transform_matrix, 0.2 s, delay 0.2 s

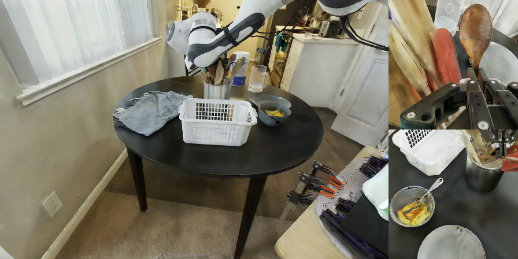R 711 -32 205, -1 -87 -49, -97 -12 23, 8. Camera 67 640 449, 67 -50 -55, -59 -80 2
matrix: 0.260 -0.965 -0.012 0.711 -0.473 -0.117 -0.873 -0.032 0.841 0.233 -0.488 0.205; gripper: 0.008

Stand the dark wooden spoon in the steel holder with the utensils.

matrix: 0.247 -0.968 -0.050 0.707 -0.492 -0.081 -0.867 -0.029 0.835 0.239 -0.496 0.201; gripper: 0.000
